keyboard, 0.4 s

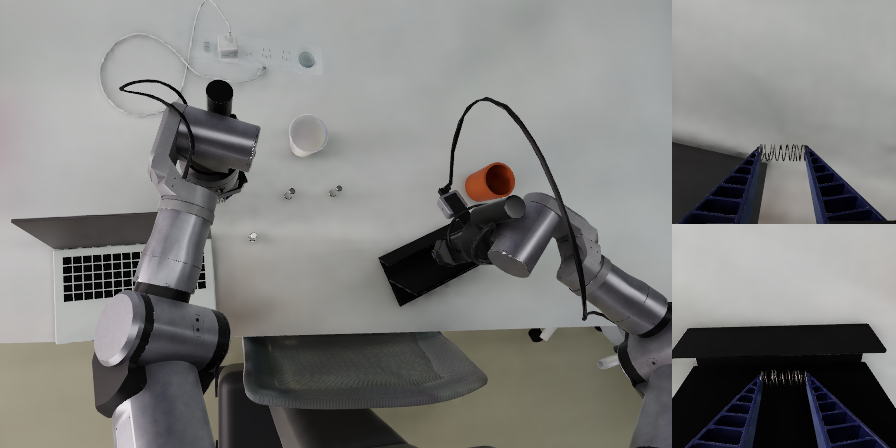R 452 846 58, -1 100 3, 91 -1 42, 44. L -25 867 145, -2 100 -9, 93 5 37, 44. Camera 912, 25 96 12, 97 -25 0

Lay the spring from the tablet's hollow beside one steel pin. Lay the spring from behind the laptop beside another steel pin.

R> a2 r13 s1 x3 L> d3 r11 w2 x3
